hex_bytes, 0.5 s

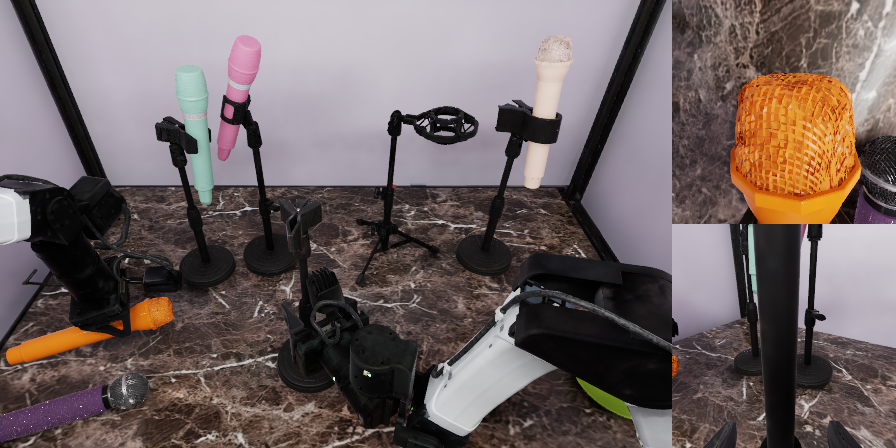R -51 509 431, -53 1 85, 85 0 53, 55. L -337 561 442, 10 99 9, 34 5 -94, 34. Camera 648, -1 64 77, 100 1 0

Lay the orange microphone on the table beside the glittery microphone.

7F98018037F88037FC67B7AC82DA357BF7B07F9FFF
